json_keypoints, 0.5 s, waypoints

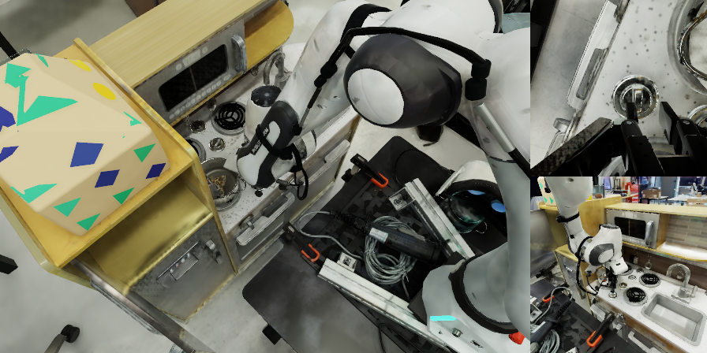R 552 62 49, 2 9 -100, 90 43 6, 23. Camera 191 364 976, 33 -30 -89, -68 -74 0
{"arm": {"points": [549.1, 50.7, 168.2, 532.0, 52.2, 47.4, 571.2, 70.9, 49.9]}}

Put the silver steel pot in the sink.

{"arm": {"points": [555.6, 65.0, 228.9, 545.0, 58.7, 107.6, 576.6, 88.8, 111.1]}}
